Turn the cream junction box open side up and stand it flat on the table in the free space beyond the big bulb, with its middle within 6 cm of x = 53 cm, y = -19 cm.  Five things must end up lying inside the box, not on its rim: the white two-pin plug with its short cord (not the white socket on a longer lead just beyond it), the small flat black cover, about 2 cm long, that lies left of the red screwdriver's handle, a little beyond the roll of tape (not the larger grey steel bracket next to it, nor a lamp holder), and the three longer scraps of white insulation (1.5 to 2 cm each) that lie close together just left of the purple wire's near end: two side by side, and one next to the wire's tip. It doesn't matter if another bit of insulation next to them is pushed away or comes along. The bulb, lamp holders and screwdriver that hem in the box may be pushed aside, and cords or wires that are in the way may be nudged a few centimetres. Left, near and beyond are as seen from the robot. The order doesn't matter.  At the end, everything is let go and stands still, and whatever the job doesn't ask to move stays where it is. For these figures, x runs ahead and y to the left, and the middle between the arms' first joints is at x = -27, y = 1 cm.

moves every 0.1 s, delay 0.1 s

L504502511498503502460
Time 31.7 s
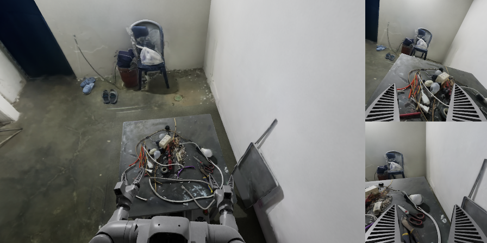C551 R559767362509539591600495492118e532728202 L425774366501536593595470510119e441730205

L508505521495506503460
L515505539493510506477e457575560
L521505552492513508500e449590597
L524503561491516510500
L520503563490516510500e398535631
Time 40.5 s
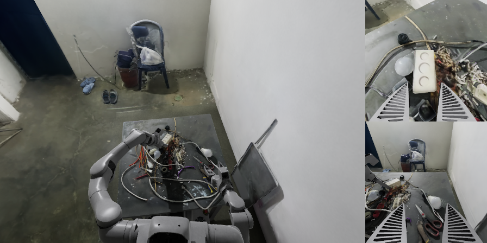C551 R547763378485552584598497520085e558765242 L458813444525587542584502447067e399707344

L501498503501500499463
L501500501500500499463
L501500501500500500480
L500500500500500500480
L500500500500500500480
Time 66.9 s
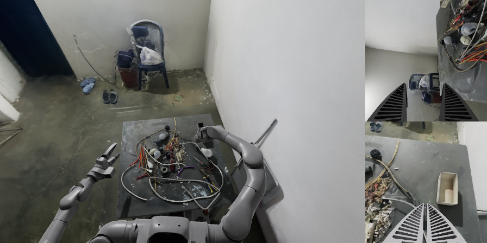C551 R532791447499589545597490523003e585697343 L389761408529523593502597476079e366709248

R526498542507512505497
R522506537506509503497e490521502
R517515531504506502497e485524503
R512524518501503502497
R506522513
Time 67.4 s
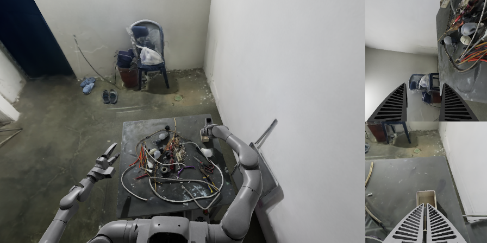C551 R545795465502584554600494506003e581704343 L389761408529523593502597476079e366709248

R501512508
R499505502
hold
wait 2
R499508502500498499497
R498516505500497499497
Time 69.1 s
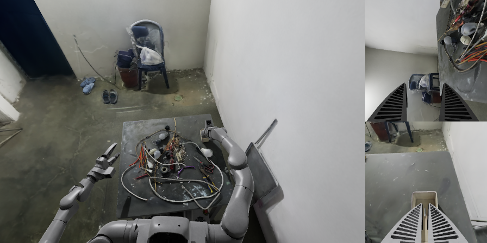C551 R545806470499584555599494511011e573712345 L389761408529523593502597476079e366709248

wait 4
R501488493
R502476487
R496463476499499500500
R489456465497496499500
R477469456494491498500
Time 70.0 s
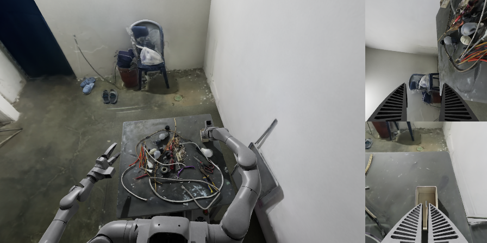C551 R543797459500586552599492514011e582705342 L389761408529523593502597476079e366709248

R468483452493487496500e511489496
R462493448492486495500e503495499
R463499446491485495500
R461498445490485495500
R460495447491486495500
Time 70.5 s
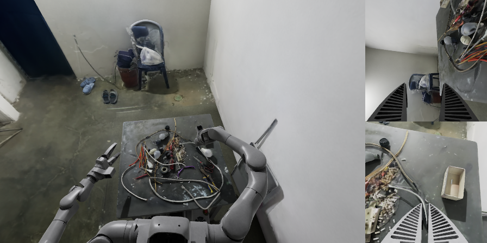C551 R525793433496593537591488539011e585699342 L389761408529523593502597476079e366709248

R460497446491485495500e485497509
R461498446491485494500e481500510
R459499445490485495500
R459499444491484495500
R459498446491484495500
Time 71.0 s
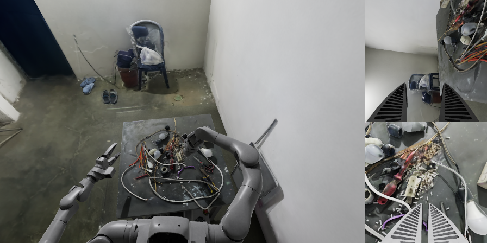C551 R507793409497598522578489561011e577697346 L389761408529523593502597476079e366709248

R461500446491484494500
R466510452492485494500
R469520457492486495500
R477522466493490496500
R486520477495492497500e475500503
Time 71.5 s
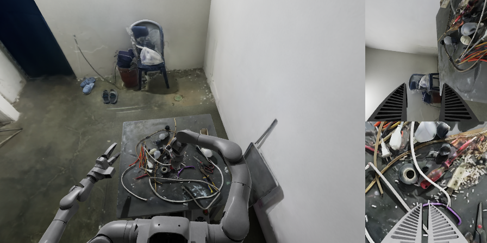C551 R489798385502600506560494580011e561696351 L389761408529523593502597476079e366709248

R494511489497496498500e487495502
R495499500
R497497502
R498498500
R499498500
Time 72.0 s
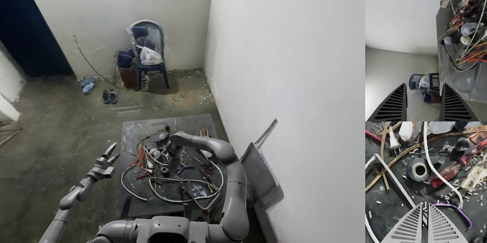C551 R487803381504600503555495583011e555697352 L389761408529523593502597476079e366709248

R499498500
hold
hold
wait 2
R498510503
R496520505
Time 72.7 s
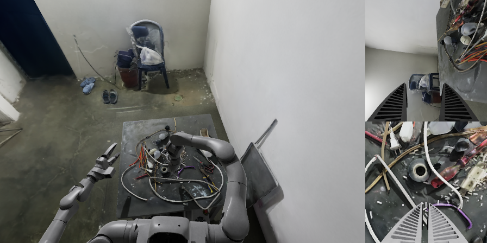C551 R486803381504600503556495583011e555697352 L389761408529523593502597476079e366709248

R496521502500500501500
R496518500e497502500
R497515500e497498500
R498512504
R499512503
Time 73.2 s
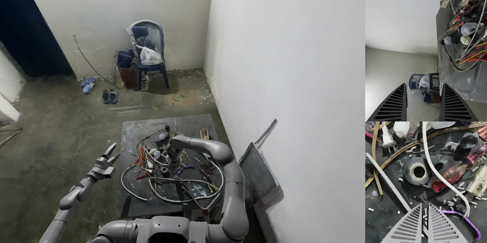C551 R485811382503600503556496583011e553700352 L389761408529523593502597476079e366709248

R500514500
R500509499
R500505499e499497500
R500502500e499495501
R498499501
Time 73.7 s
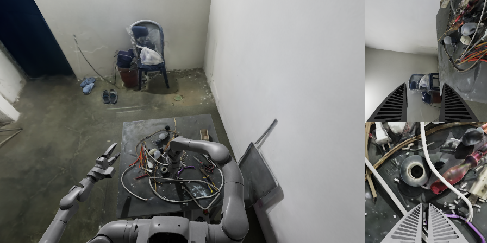C551 R486816383504600503556495583011e552701351 L389761408529523593502597476079e366709248

R498499499
R499500498
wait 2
R499502498
R498503497
R499504497
R501504498
R505503498e502494501
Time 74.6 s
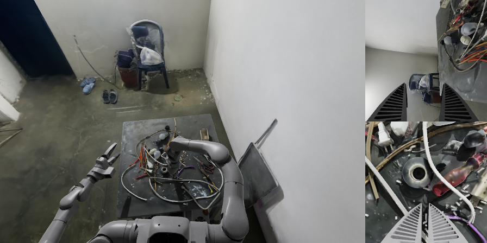C551 R484816382503600503556496583011e552701352 L389761408529523593502597476079e366709248

R507502498e505492501
R503499500
R504499499
R506500498
R506500500
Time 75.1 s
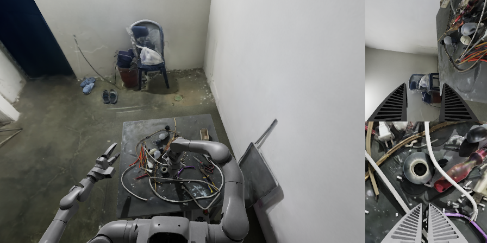C551 R486817380503600503556496583011e554699352 L389761408529523593502597476079e366709248

R505500501
R505500501
R504501501
R502502502
R502502502e499495501
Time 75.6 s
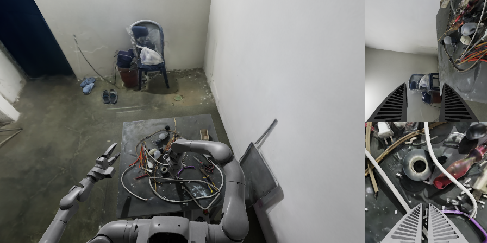C551 R487817379503600503556496583011e555699352 L389761408529523593502597476079e366709248

R502502502e499495501
R501500502
R501501502
R501501502
R502501502
R502501502
R501501502
R501501502
R502501502
R501501501501499500489
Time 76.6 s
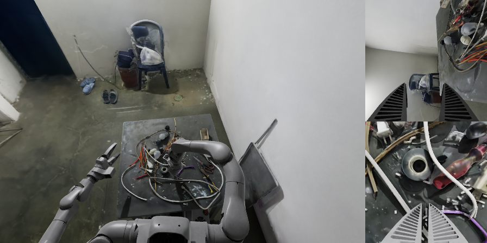C551 R487817379503600503556496583011e555698352 L389761408529523593502597476079e366709248

R501501502501500500489
R503500503
R503500503
R502500502
hold
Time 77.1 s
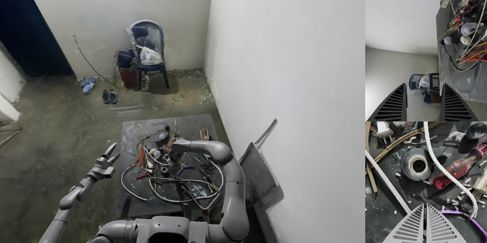C551 R487817380503600503556496583002e555697352 L389761408529523593502597476079e366709248

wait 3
R500488500
R500475500
R504463506501501500498
R506456513502503502498
R511460523505507503498
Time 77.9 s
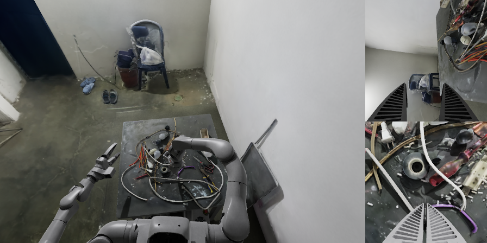C551 R489807381503600504557495582002e558691352 L389761408529523593502597476079e366709248

R516465529506510504498
R517473535507511505498
R520478538507511505498
R522487538506511505498
R524493539506511504498e524510493
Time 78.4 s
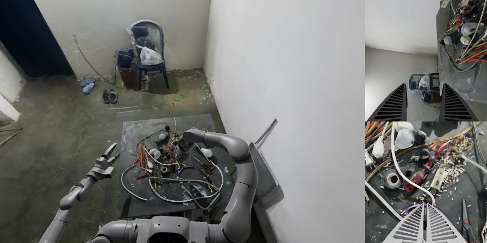C551 R499793397498599515571490570002e571684349 L389761408529523593502597476079e366709248

R525497540507511504498e522514493
R523500539506511505498
R523499540506511505498
R521498541506510505498
R521498541507510505498
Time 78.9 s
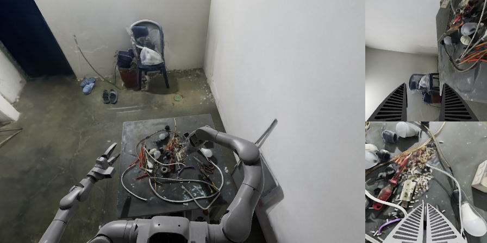C551 R512792417496596527583488554002e580688345 L389761408529523593502597476079e366709248

R521498541507511505498
R522498541506511505498e508517495
R522498541506510505498e506519496
R525502537506511504498
R523501538506511504498
